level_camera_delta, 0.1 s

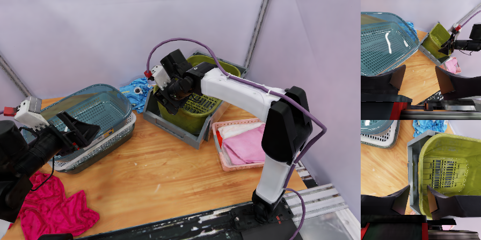R -30 529 519, -42 78 48, 55 -21 81, 50. L -275 444 335, 24 26 94, 86 -51 -8, 88. Camera 717, 0 76 65, 100 0 0

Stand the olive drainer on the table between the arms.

R504536514503502503500 L500500500
